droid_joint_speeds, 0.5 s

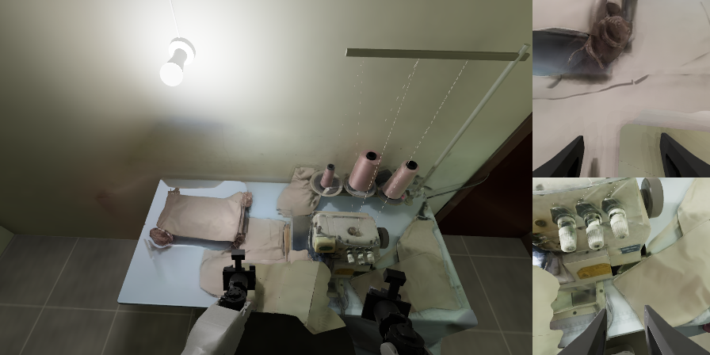R joints 37 -14 9 119 -29 -30 -32, 342 -242 216, 68 -16 -71, -24 -97 -1, 29. L joints -10 16 -27 -79 29 14 -24, 463 150 41, 71 1 -70, 2 -100 0, 59. Torso joints -30. Base. Camera 162 62 982, 60 0 -80, 0 -100 0

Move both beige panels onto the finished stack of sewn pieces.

[0.00, 0.00, 0.00, 0.00, 0.00, 0.00, 0.00, 0.66, 0.00, -0.01, -0.02, 0.06, -0.01, -0.06, 0.01, 0.34, 0.000, 0.000, 0.000, 0.000]
